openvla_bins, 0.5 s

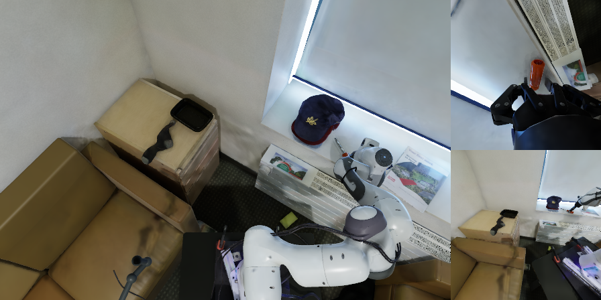R 610 44 1436, 3 5 100, -94 35 1, 51. Camera 1365, 0 -46 -89

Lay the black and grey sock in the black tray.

92 128 90 128 129 129 254
